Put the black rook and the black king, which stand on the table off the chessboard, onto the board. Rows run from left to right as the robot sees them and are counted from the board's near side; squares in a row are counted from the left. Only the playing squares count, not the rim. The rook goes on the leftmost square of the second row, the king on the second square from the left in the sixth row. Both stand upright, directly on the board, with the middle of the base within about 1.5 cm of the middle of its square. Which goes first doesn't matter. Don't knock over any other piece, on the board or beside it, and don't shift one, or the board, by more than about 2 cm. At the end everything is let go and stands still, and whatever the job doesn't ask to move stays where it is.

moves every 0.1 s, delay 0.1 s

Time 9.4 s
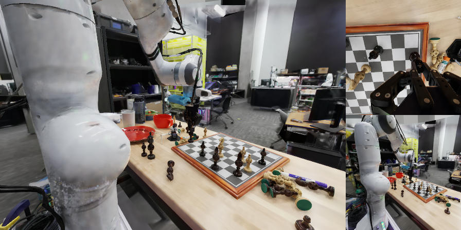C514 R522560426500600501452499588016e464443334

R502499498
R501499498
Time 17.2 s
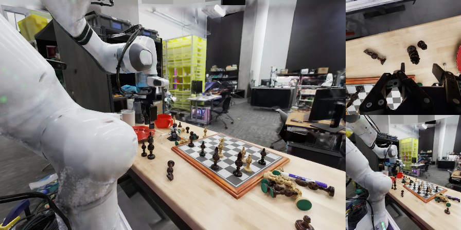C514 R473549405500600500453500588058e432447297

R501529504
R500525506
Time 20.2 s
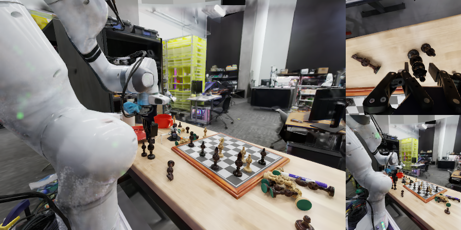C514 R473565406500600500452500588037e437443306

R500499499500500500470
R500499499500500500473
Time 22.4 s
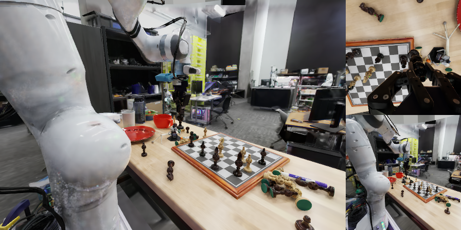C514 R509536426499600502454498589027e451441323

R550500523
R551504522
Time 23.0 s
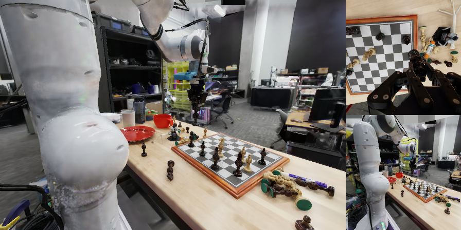C514 R530535433499600502454498589027e464443334

R549523514498498499490
R548527512498498498490
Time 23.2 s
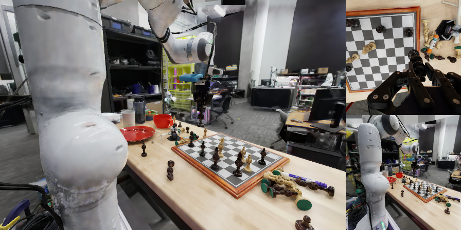C514 R536537435498600502454498589027e469445338

R547530511498498498490
R544531510499498498490
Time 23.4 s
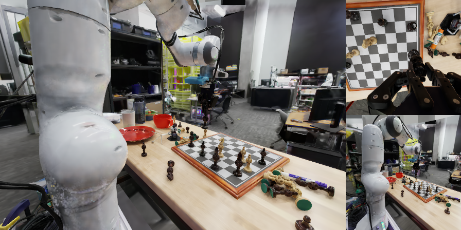C514 R543541435498600501454498589027e473447341

R534525509
R530523509499498497490
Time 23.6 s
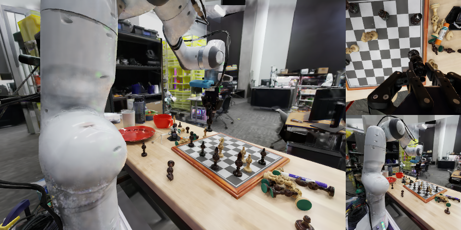C514 R548545436497600501454498589027e477448343

R526519508499498497490
R524517507499498497490
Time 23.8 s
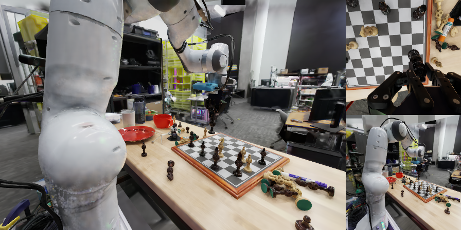C514 R552547436497600501454498589027e480450345

R522516506499498497490
R520515506499498497490
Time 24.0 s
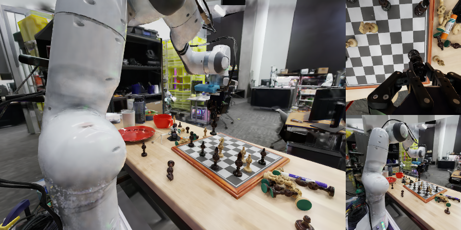C514 R554549437497600500454498589027e482451346

R518514506499498497490
R517514506499498497490
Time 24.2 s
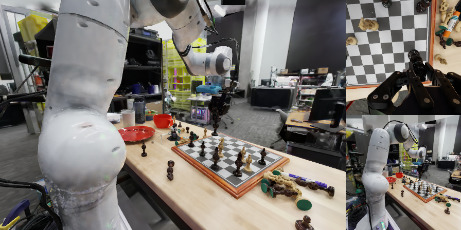C514 R556550437497600500454498589027e483452347

R516513505499498497490
R516513505500498497490
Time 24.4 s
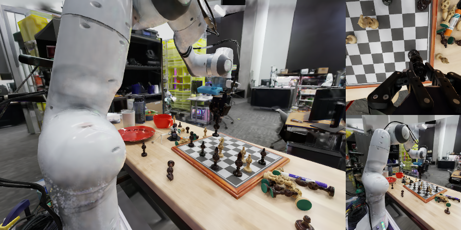C514 R557551437497600500454498589027e484453348

R515513505500498497490
R513511505499498497490
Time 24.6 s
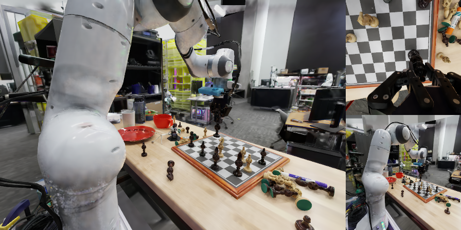C514 R558552437497600501454498589027e485453348

R510509505499498497490
R508507505499498497490
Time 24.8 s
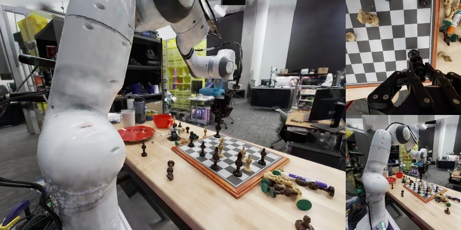C514 R559553437497600501454498589027e485454349

R507506504499498497490
R507506504499498497490
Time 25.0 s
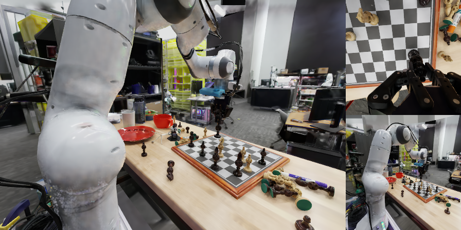C514 R560553437497600501454498589027e486454349

R507507503499498497490
R506506504499498497490
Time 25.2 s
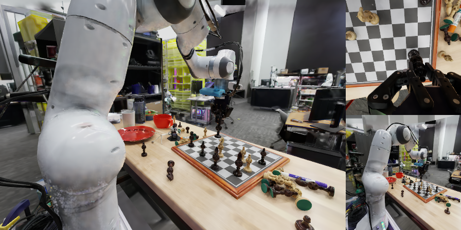C514 R560553437498600501453499588027e486454349

R503505504
R501503503
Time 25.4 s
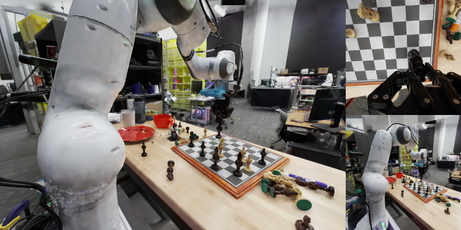C514 R561554437499600500452500588027e486454349

hold
hold
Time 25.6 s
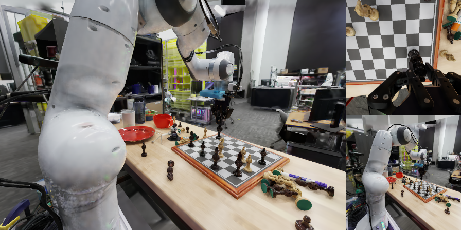C514 R561555438500600500452500588027e487455350

R500498499
R500498499
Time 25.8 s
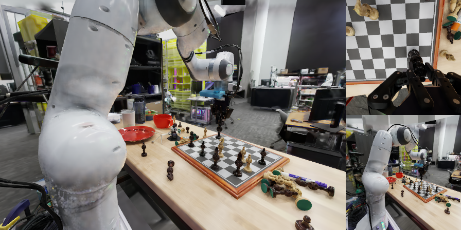C514 R561555438500600500452500588027e487455350

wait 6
R498504498
R497508498
R496508498
R496511498
R497513498
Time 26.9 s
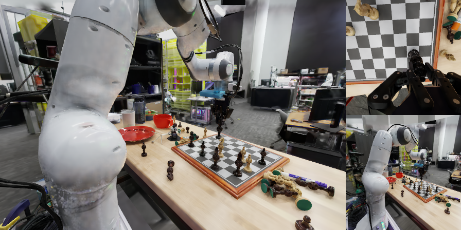C514 R561555438500600500452500588027e487455350

R497515498
R498516498
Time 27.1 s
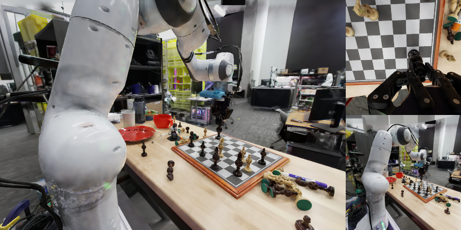C514 R561556438500600500451500587027e487455350

R498516498
R498513498
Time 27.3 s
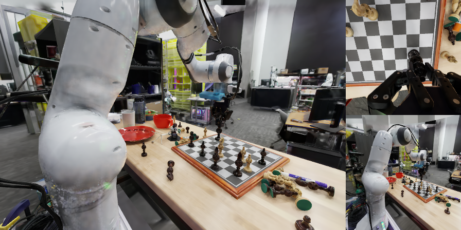C514 R561558438500600499451500587027e487455351

R498509498
R499506498
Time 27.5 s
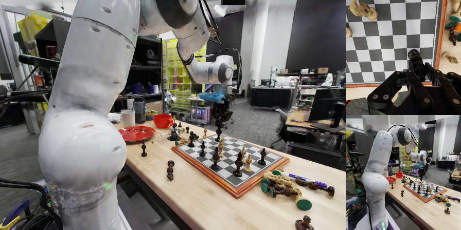C514 R561559438500600499451500587027e487455351

R499505499
R499505499
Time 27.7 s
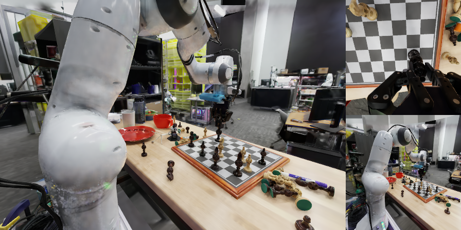C514 R561559438500600499451500587027e487456351

R499505499
R499505498
R499504498
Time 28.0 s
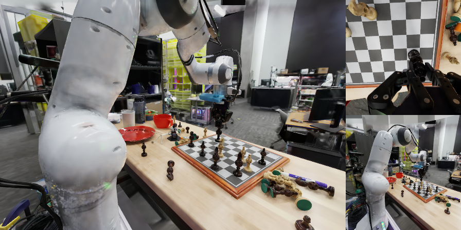C514 R561560438500600500451500587027e487456351

R499503498
R499503498
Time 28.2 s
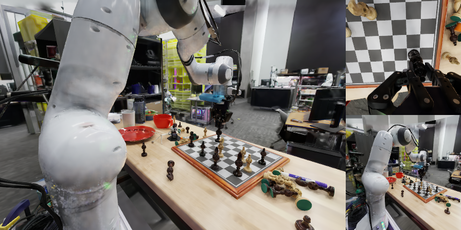C514 R561560438500600500451500587027e487456351

R499503498
R499503498
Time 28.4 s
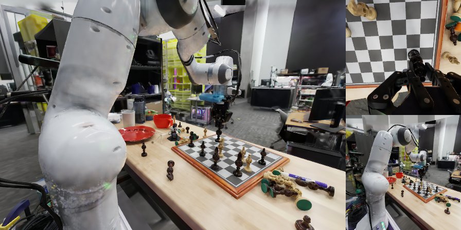C514 R561560438500600500452500588027e487456351

R498503498
R498503498
R498503498
R498503498
R498503498
R498502498500500500540
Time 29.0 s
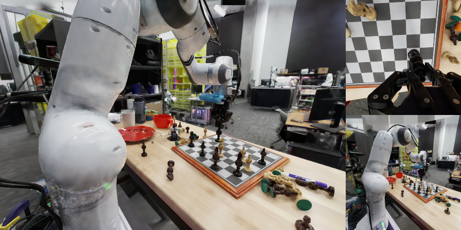C514 R561560438500600500452500588027e487455351

R498502498500500500540
R498502498500500500540
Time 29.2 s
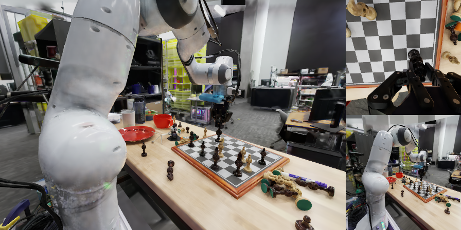C514 R561560438500600500452500588030e487455351

R499501498500500500540
R500492500500500500539
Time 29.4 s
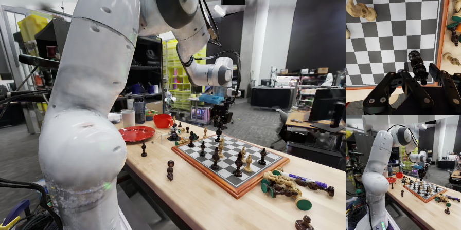C514 R560562438500600500452500588050e487455351

R501484501500500500528
R501475501500500500516
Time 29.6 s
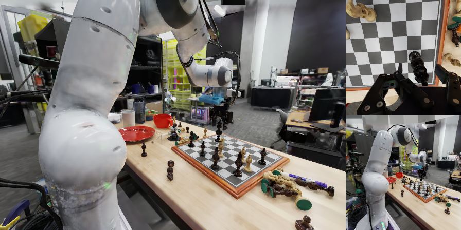C514 R560562437500600500452500588073e487455351

R501467501500500500505
R500457501
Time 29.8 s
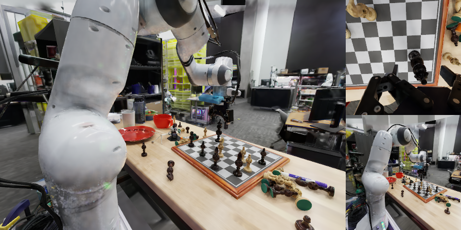C514 R560560438501600500452500588083e486455350

R500450501
R499442501
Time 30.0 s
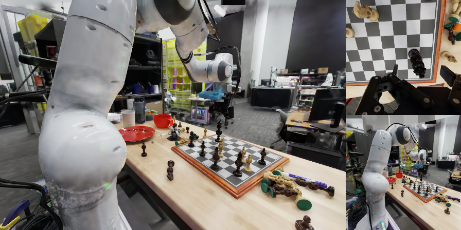C514 R561555437501600500452500588083e485454349

R499437501
R499452502
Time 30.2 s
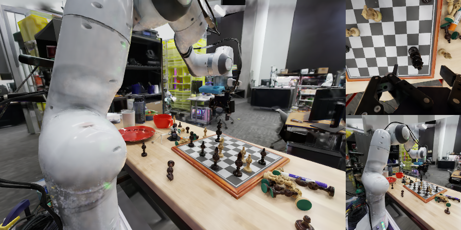C514 R561548437502600500452501588083e484453348

R498469503
R498485503
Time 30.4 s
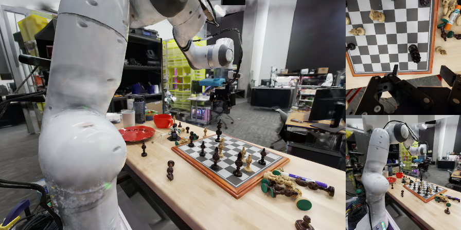C514 R561540437502600500452501588083e482452347

R498494503500500503500
R498495503500500503500
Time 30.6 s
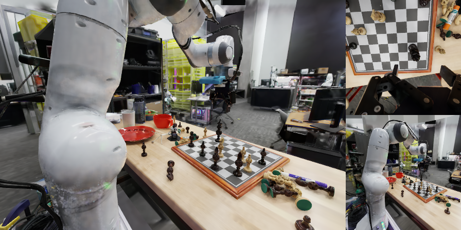C514 R561539437502600500452501588083e482451346

R498495504
R499495504
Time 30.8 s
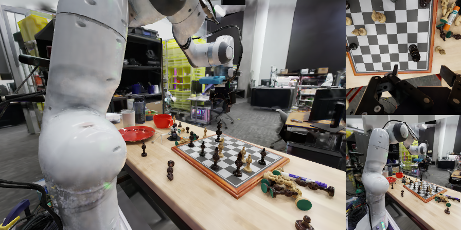C514 R561539437502600499452502588083e482451346

R499496505
R500498505
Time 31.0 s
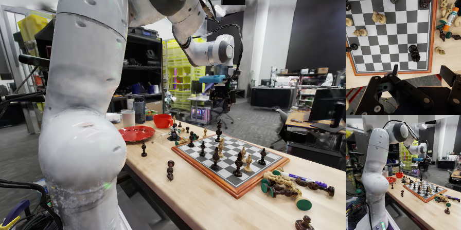C514 R560538437501600499453501588083e482451346

R500501504
R501502503
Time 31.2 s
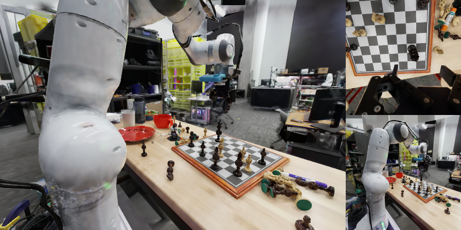C514 R560537437501600500453501588083e482451347

R501502502
hold
